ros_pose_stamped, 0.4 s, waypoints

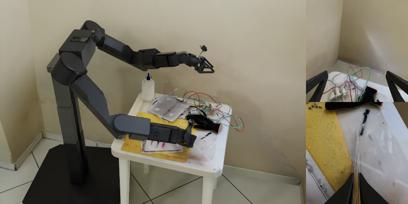R 600 -167 30, 36 51 -78, 88 -47 10, 10. L 693 167 303, 94 -9 -33, 0 -97 26, 99. Camera 550 -1547 1232, -9 82 -56, 99 11 0
right_pose: {position: {x: 0.5998, y: -0.1671, z: 0.0305}, orientation: {x: -0.799, y: -0.501, z: -0.307, w: 0.129}}
right_gripper: {position: 0.0097}
left_pose: {position: {x: 0.6933, y: 0.1667, z: 0.3026}, orientation: {x: 0.813, y: 0.075, z: 0.567, w: 0.107}}
left_gripper: {position: 0.0994}

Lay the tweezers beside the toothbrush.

right_pose: {position: {x: 0.5317, y: -0.1576, z: 0.0505}, orientation: {x: -0.726, y: -0.586, z: -0.311, w: 0.182}}
right_gripper: {position: 0.0000}
left_pose: {position: {x: 0.6932, y: 0.1668, z: 0.3025}, orientation: {x: 0.813, y: 0.075, z: 0.568, w: 0.107}}
